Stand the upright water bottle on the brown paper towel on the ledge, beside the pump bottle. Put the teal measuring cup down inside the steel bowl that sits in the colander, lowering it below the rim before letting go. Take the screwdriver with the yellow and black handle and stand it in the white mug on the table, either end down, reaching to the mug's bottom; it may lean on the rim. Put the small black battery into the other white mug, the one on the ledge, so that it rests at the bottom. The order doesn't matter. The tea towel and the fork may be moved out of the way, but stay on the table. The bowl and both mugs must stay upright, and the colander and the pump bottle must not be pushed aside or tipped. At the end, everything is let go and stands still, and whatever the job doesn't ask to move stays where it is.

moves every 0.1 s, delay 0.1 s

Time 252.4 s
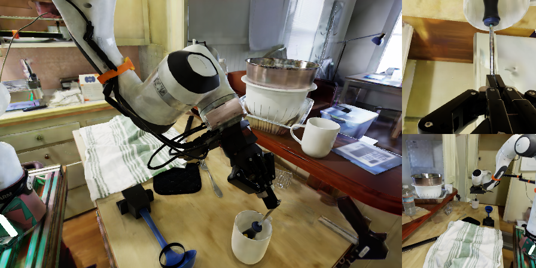C528 R537578323549568446574501568006e409473357

R502503498
R502502498
R502502498
R502501498
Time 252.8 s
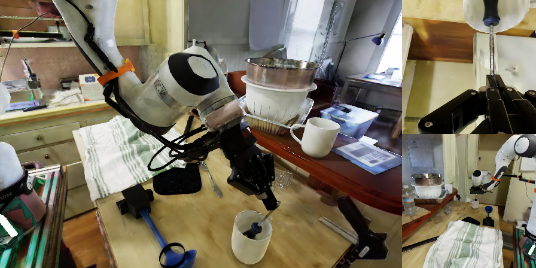C528 R537578323549568446574501567006e409473358

R502501498
R502501499
R502500500
R502500501
R502499501
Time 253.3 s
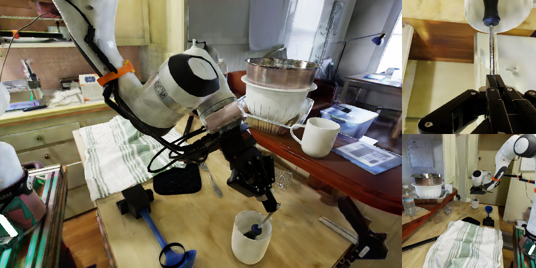C528 R537579322549568446574500567006e409473358

R502499500
R502498499
R502499499
R502499499
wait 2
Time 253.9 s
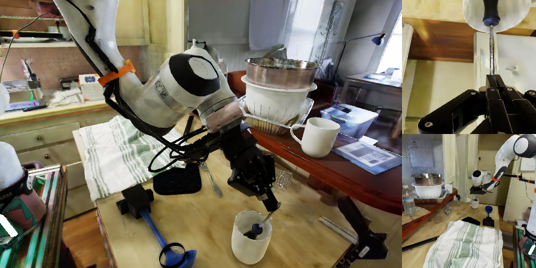C528 R538579323549568446574500567006e410473358

hold
hold
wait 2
R500499500499501500529
R499499500499501500529
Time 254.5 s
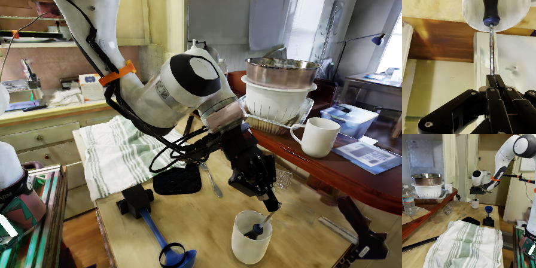C528 R538579323549568445574500567006e410473358

R499499500499501500529
R499500500500501500520
R494494505500501500511
R489487511
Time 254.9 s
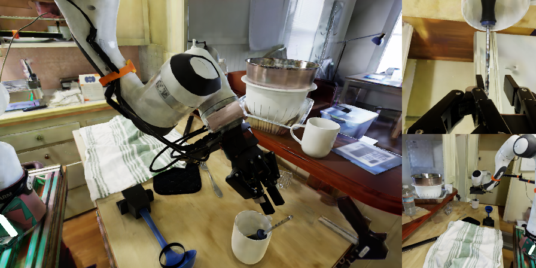C528 R538579323549568445574500567034e410473358

R481476520
R473466527
R459455533
R447448537
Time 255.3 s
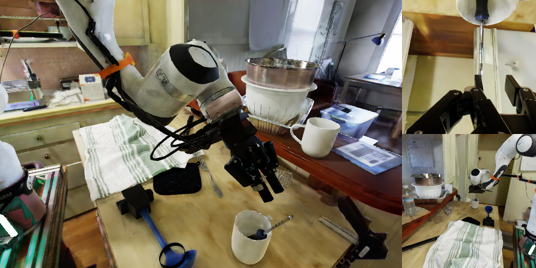C528 R537572327550566443574501567035e405471358

R442451532503500503500
R442456526503499504500
R450470517503499504500
R458482511503499504500
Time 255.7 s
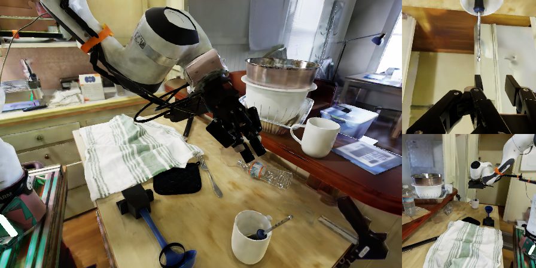C528 R528557336551564443575500566035e391466354

R469494507503499504500
R477501505503499504500
R482505504503499504500
R485505504502499504500
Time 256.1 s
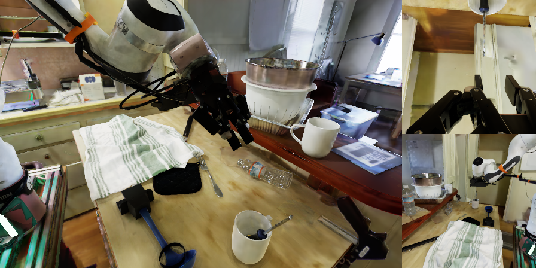C528 R522553337551565443575499566035e383465351

R486504504502499504500
R487503504502499504500
R489502503502499503500
R492500502
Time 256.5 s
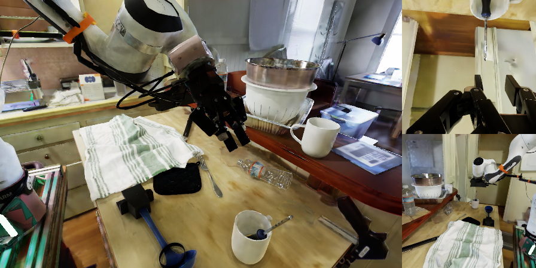C528 R520554338550567444575500567035e382465351

R495500500
R498500500
hold
hold
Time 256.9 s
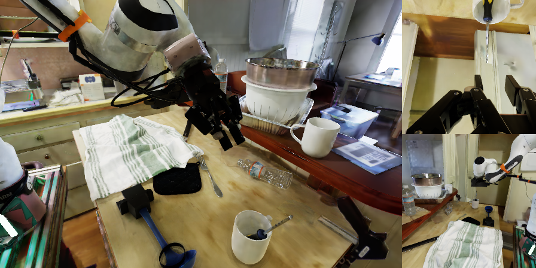C528 R518554339549568445574500567035e380465350

R502501499
R502500499
R502500499
R502500499
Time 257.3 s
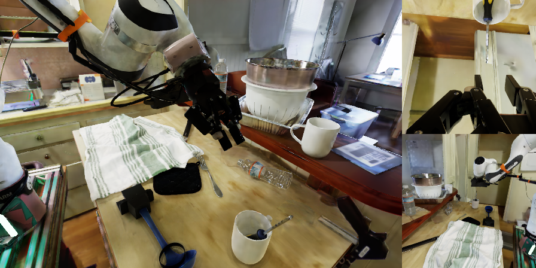C528 R518554339549568445574500567035e380465350

R502500499
R502500499
R502500499
R502500499
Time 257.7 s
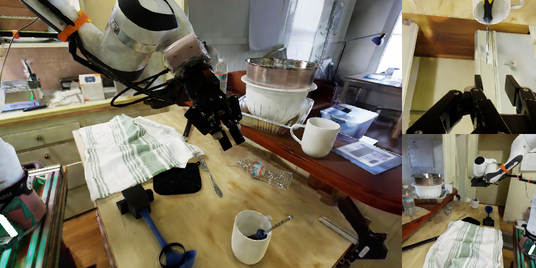C528 R518554338549568445574500567035e380465350

R502500500
R502500500
R502501500
R502501500
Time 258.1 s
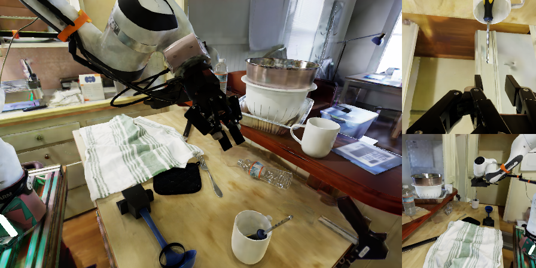C528 R518554338549568445574500567035e380465350

done
